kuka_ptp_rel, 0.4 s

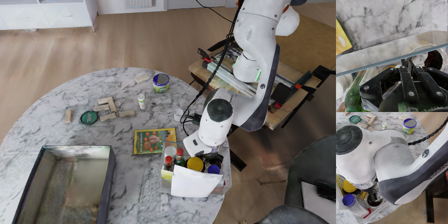R joints 18 30 2 -110 -2 143 -5, 587 219 64, 0 0 -100, -44 90 0, 10. Camera 914 383 842, -39 -46 -80, -76 65 0

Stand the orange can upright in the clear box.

PTP_REL {A1 0.03, A2 0.08, A3 -0.02, A4 0.07, A5 0.02, A6 0.01, A7 0.01}
GRIP(0.4)
